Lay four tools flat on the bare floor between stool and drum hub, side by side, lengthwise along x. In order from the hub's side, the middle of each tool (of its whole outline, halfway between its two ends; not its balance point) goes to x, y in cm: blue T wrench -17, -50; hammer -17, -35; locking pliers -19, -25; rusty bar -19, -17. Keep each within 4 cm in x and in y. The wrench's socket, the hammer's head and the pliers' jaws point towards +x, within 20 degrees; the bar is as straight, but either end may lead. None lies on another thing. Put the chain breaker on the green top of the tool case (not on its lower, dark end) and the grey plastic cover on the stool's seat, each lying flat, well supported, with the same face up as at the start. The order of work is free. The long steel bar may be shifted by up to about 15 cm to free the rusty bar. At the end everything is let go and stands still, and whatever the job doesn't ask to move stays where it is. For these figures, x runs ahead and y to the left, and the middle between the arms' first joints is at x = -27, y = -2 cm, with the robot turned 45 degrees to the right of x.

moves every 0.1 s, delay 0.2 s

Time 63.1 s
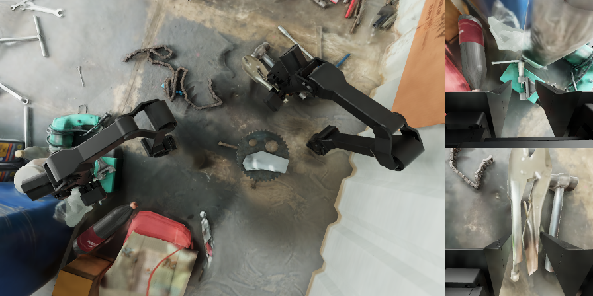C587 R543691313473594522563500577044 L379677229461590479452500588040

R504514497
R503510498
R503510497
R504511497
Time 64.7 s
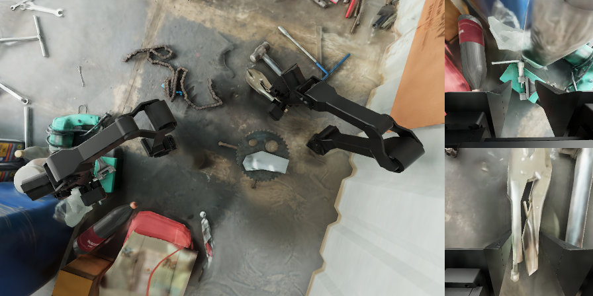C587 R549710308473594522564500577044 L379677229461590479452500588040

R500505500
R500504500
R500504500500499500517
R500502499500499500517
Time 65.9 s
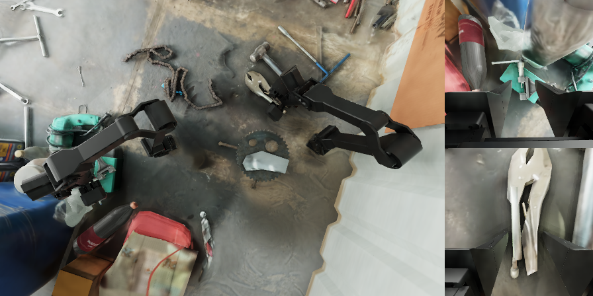C587 R549714309472594522563501578060 L379677229461590479452500588040

R500456500
R501457500
R501474499
R501491499
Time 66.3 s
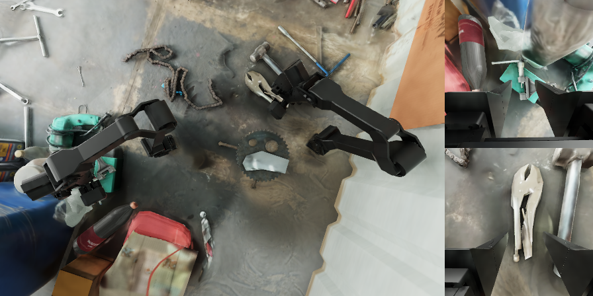C587 R549701309472594521563501578060 L379677229461590479452500588040

hold
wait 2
R500499504500502500500
R502496516500507499500
R507492533500513499500
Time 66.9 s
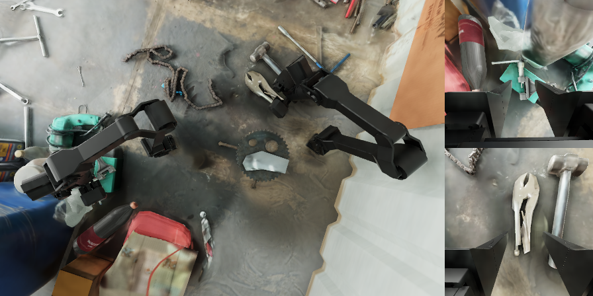C587 R549697309472594522563501578060 L379677229461590479452500588040

R513490550500519500500
R522490564500525500500
R533492574499529500500
R547495581499532500500
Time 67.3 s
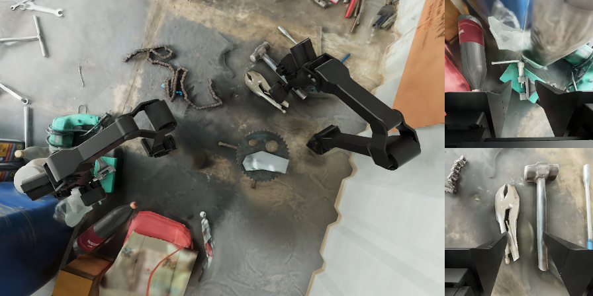C587 R552694323478594526577501563060 L379677229461590479452500588040

R561501583500534500500
R575508578499535499500
R587512571499535499500
R594517560500533500500
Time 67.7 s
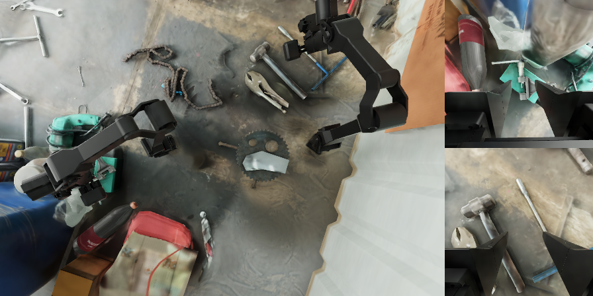C587 R568693351489594532596501529060 L379677229461590479452500588040

R595521545500531500500
R590521532500528500500
R577520520500523500500
R559516511500516500500
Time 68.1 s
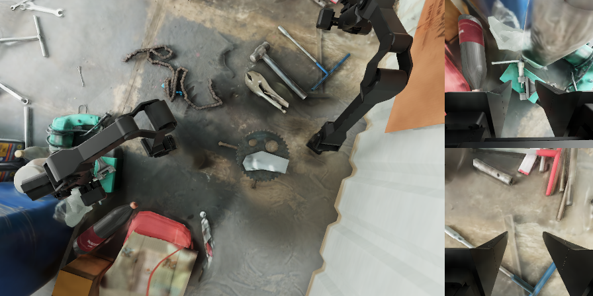C587 R609702377507595532597500477060 L379677229461590479452500588040

R536510505500510500500
R514504502500504500500
R502502500
hold
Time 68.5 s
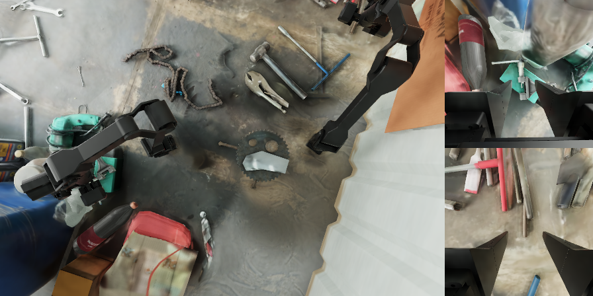C587 R629707381514595530591500458060 L379677229461590479452500588040

hold
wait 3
R502503505500501500475
R504507509500501500475
R504507507500501500486
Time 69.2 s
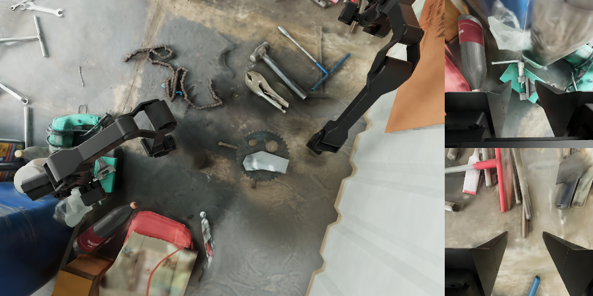C587 R630708381514595530590500457054 L379677229461590479452500588040

R502510503500500500508
R501512501
R500512500
R500508499
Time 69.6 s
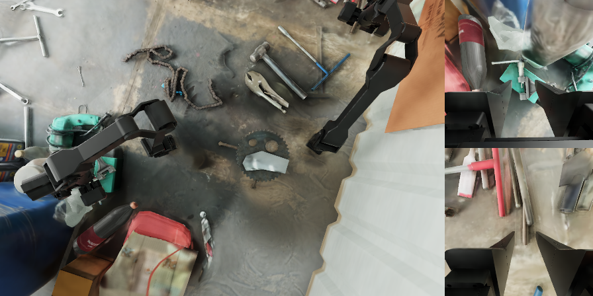C587 R631710383514594530590500457036 L379677229461590479452500588040

R500506499
R500504500500500500467
R499501500500500500467
R499500500499500500481
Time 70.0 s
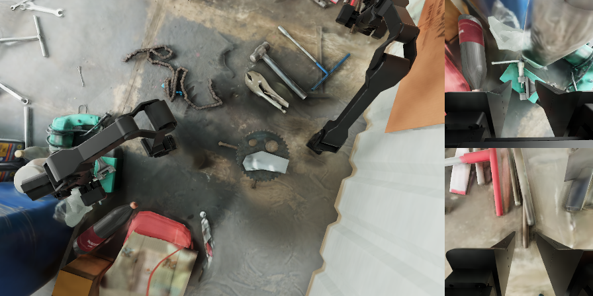C587 R631714383514594530590500457027 L379677229461590479452500588040

R500500499499500500493
R500500499500500500493
R500501500500500500493
R497500495
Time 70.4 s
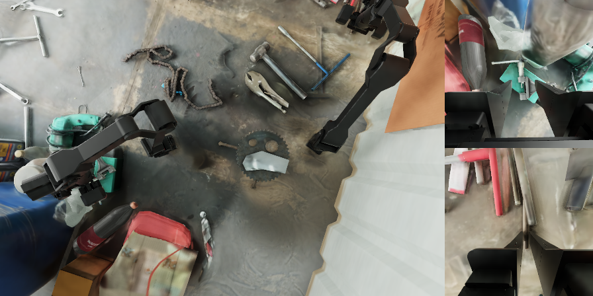C587 R631714383514595529590500457008 L379677229461590479452500588040

R495500489
R494500486
R493500486
R495499491
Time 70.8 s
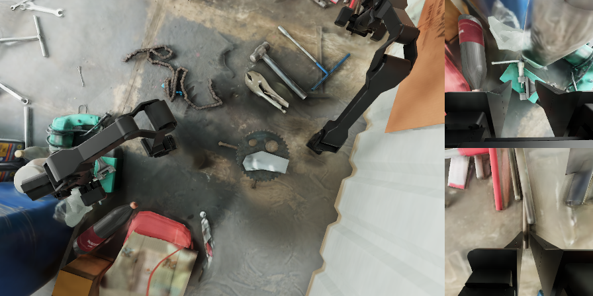C587 R630715381514595529590500457008 L379677229461590479452500588040

R496499491
R495499488
R494499486
R493499487
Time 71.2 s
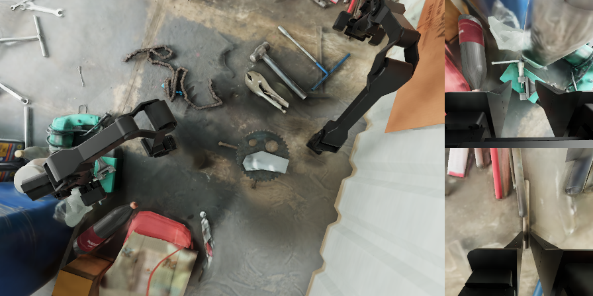C587 R627714376514595529590500457008 L379677229461590479452500588040

R495499490
R495497490
R495494489
R494492488
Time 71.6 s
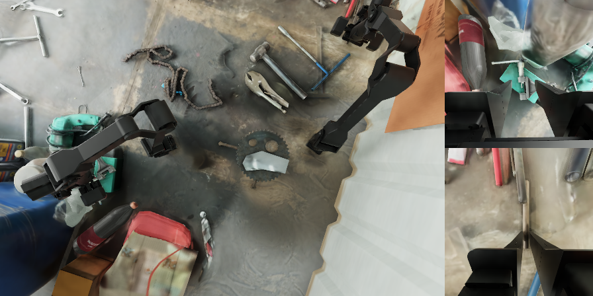C587 R625714371514595529590500457008 L379677229461590479452500588040

R496493492
R497480494
R497465496
R498456497
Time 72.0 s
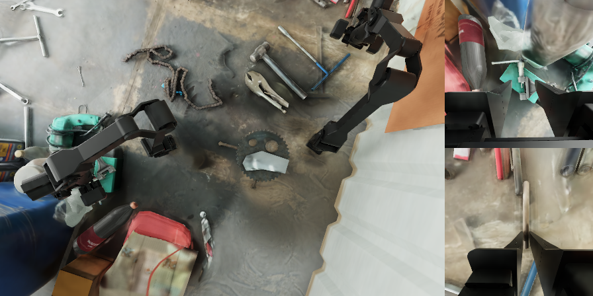C587 R623712367514595529590500457008 L379677229461590479452500588040

R499456497
R499475497
R500491499
hold
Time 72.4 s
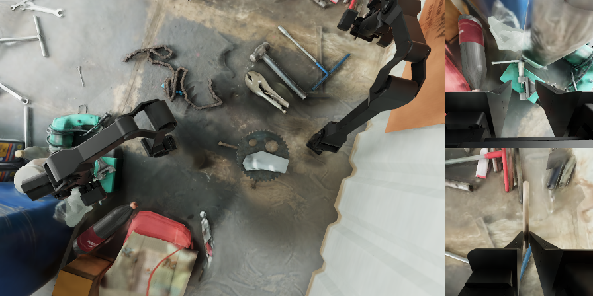C587 R623695366514595529590500457008 L379677229461590479452500588040

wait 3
R495500500500499501493
R482500501500496501493
R463501501500490500493
R444502498500485500493
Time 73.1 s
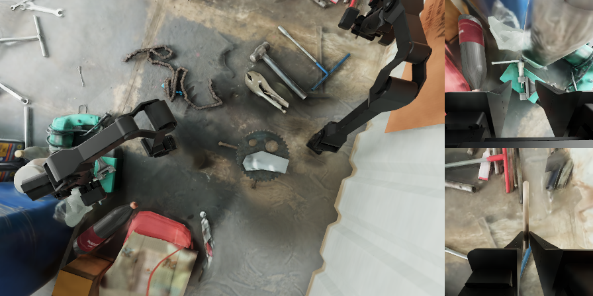C587 R621695366514595529591500458008 L379677229461590479452500588040

R430502493500481500493
R420503486499477500493
R413503478500474500493
R410505468500472500493
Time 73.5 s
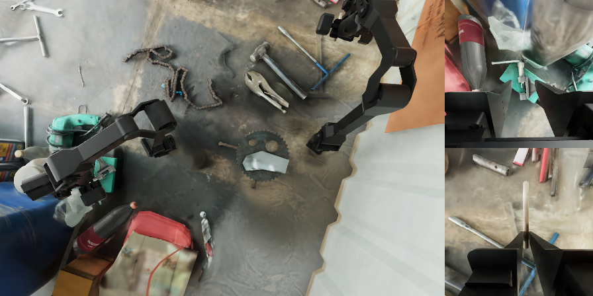C587 R598695364507595531598500478008 L379677229461590479452500588040

R411507456500470500493
R416507447500469500493
R424508439500469500493
R435509434500470500493
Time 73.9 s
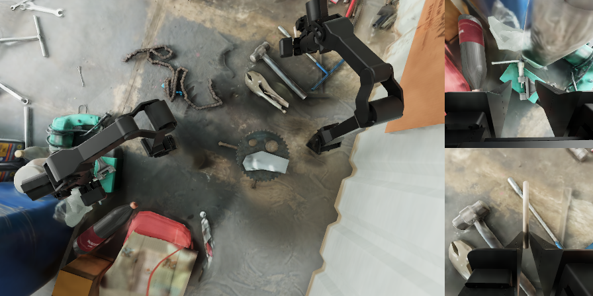C587 R567697353496595531599500513008 L379677229461590479452500588040

R447510432500472500493
R458510434500473500493
R468509438500475500493
R478509446500479500493
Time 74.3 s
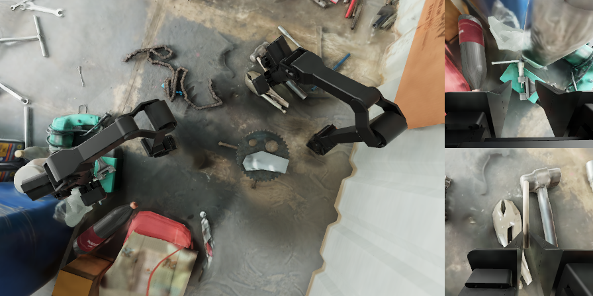C587 R539701324483595526583500556008 L379677229461590479452500588040

R485507456500483501493
R491506467500487501493
R495503480500492500493
R498501492500497500493
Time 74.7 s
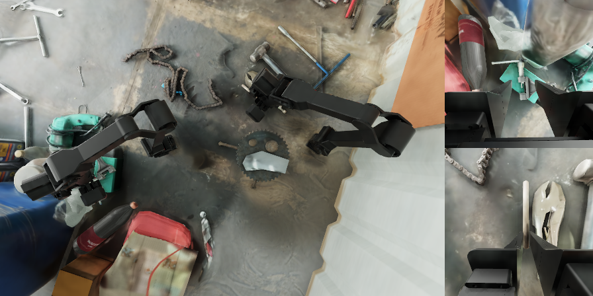C587 R531703305476595521566500575008 L379677229461590479452500588040

hold
hold
hold
hold
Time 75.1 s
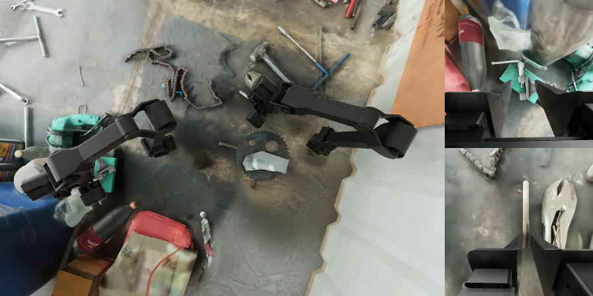C587 R530704300475595519560500580008 L379677229461590479452500588040

R500506500
R500512500
R500515500
R500515500
R500515500
R500510500
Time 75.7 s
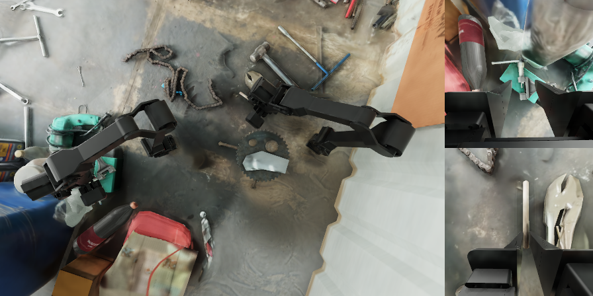C587 R530708300474595519561500580008 L379677229461590479452500588040

R500508500
R500509500
R501509500
R500506500
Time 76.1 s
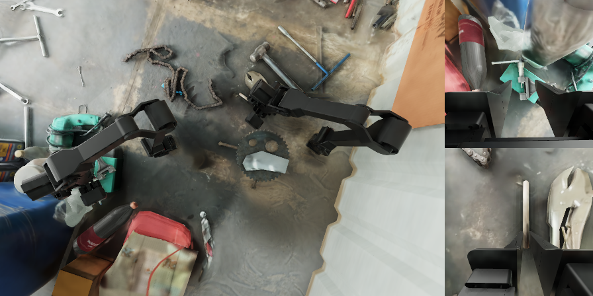C587 R530713300474595519561500580008 L379677229461590479452500588040

R500503500500500500523
R501502500500500499523
R501501500500500499520
hold
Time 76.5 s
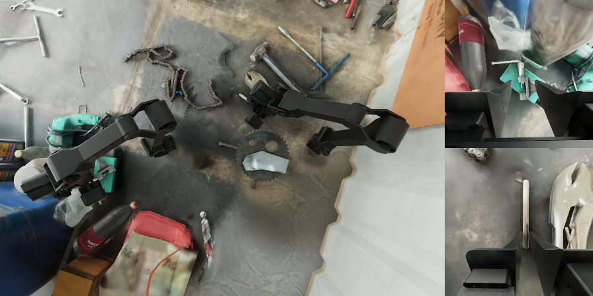C587 R530714301474595519561500580020 L379677229461590479452500588040

hold
hold
hold
hold
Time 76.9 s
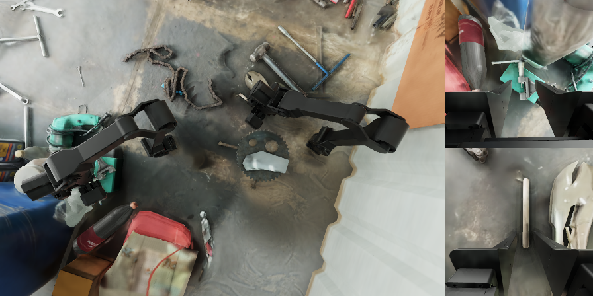C587 R530715301475595519561500580029 L379677229461590479452500588040

R499477503
R498454505
R498453512
R499464518
R500469521
R500469520
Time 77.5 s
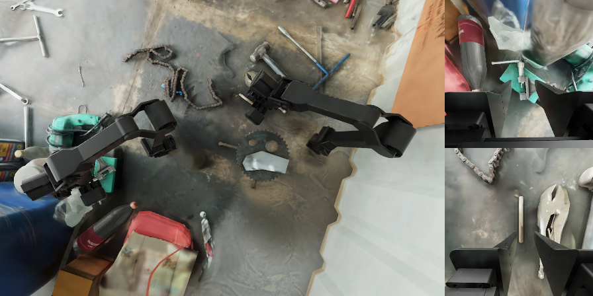C587 R529700304475595520561499580029 L379677229461590479452500588040

R500481512
R501494503
R500502499
hold
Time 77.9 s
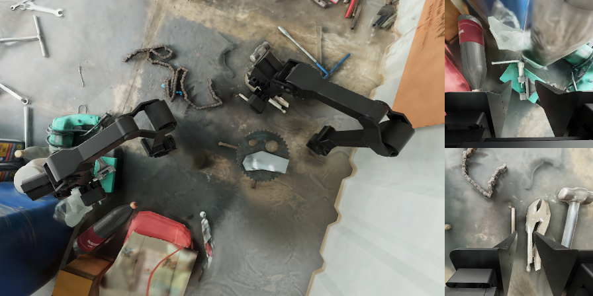C587 R529691311475595520560499580029 L379677229461590479452500588040

hold
hold
hold
hold
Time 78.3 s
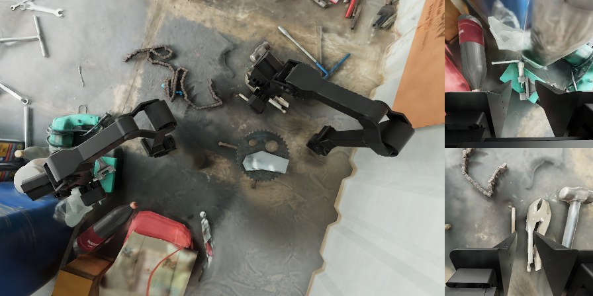C587 R529691311475595519560500580029 L379677229461590479452500588040

hold
hold
hold
hold
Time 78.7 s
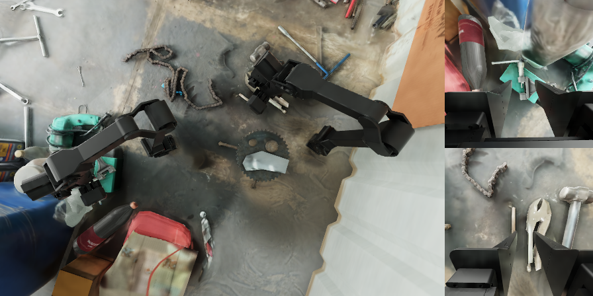C587 R529691310475595519560500580029 L379677229461590479452500588040

hold
hold
hold
hold
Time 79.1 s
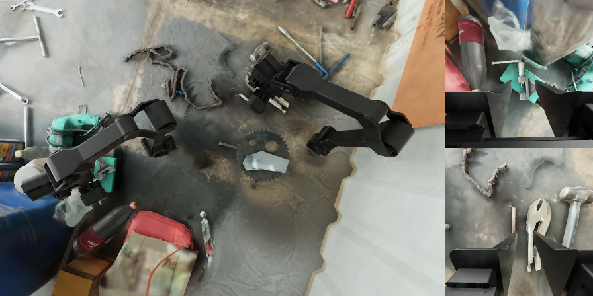C587 R529691310475595519560500580029 L379677229461590479452500588040

done
